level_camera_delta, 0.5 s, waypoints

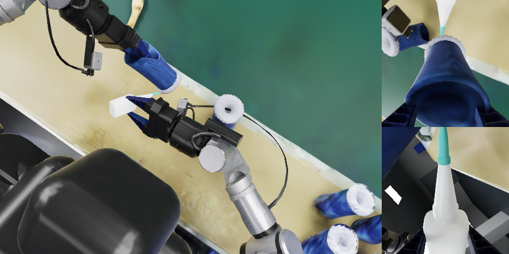R -174 825 265, -81 19 56, -17 83 -53, 48. L -140 785 390, 52 82 -23, -73 57 37, 60. Camera 1029, -1 97 24, 100 1 0

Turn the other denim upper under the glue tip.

R497502502500501500456 L501500498474460511459
